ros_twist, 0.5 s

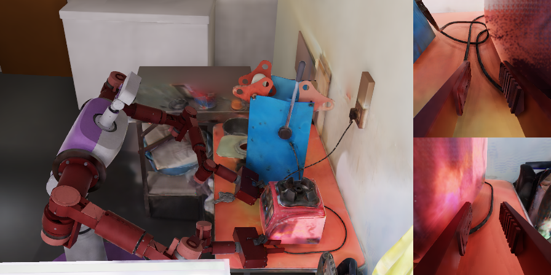R 796 -144 42, 96 22 -18, 22 -98 0, 30. L 784 116 48, 86 -9 -50, -10 -99 1, 30. Base. Camera 565 -1320 1332, -3 82 -56, 100 3 0

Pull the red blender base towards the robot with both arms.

right_twist: {linear: {x: 0.005, y: 0.007, z: -0.002}, angular: {x: 0.00, y: 0.00, z: -0.03}}
right_gripper: {position: 0.030}
left_twist: {linear: {x: 0.003, y: -0.014, z: 0.001}, angular: {x: 0.00, y: 0.00, z: 0.00}}
left_gripper: {position: 0.031}
cmd_vel: {linear: {x: 0.000, y: 0.000}, angular: {z: 0.002}}
